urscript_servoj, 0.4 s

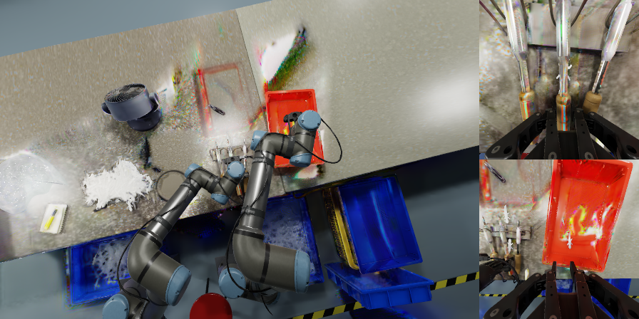R joints -115 -115 -74 -83 90 -25, 542 -650 232, 0 0 -100, 0 -100 0, 32. L joints -133 -137 -69 -66 90 -44, 458 -367 20, 0 0 -100, 0 -100 0, 29. Camera 320 -351 1340, 18 -4 -98, -22 -98 0
servoj([-2.0094, -2.0032, -1.2835, -1.4521, 1.5766, -0.4397]) # right
rq_move(163) # right
servoj([-2.3250, -2.3903, -1.2066, -1.1438, 1.5646, -0.7603]) # left
rq_move(170) # left

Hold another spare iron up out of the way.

rq_move(162) # right
servoj([-2.3263, -2.3709, -1.1986, -1.1732, 1.5646, -0.7617]) # left
rq_move(255) # left
